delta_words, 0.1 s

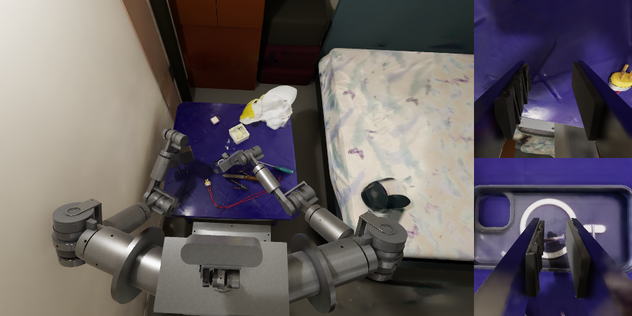R -66 1358 564, -34 88 32, 77 6 64, 16. L -298 1295 479, 10 95 -30, 95 0 31, 30. Camera 1398, 1 92 40, 100 -1 0

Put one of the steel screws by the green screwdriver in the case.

R down 6 tipaway 0 close 3 L right 0 open 1
